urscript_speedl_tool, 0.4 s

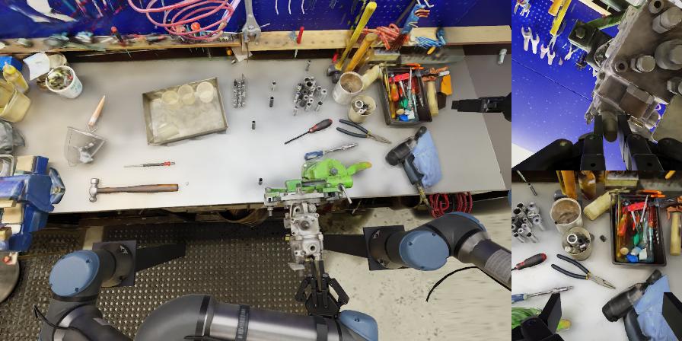R 567 561 329, -5 86 50, 100 1 8, 88. L 174 670 -75, -8 -3 100, -86 50 -5, 15. Camera 985, 2 97 25, 100 -2 0

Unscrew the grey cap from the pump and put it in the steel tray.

speedl(in_tool([0.000, 0.000, 0.000, 0.00, 0.00, 0.00]), a=5) # right
rq_move(0) # right
speedl(in_tool([0.000, 0.000, -0.004, -0.01, 0.01, -0.80]), a=5) # left
rq_move(255) # left
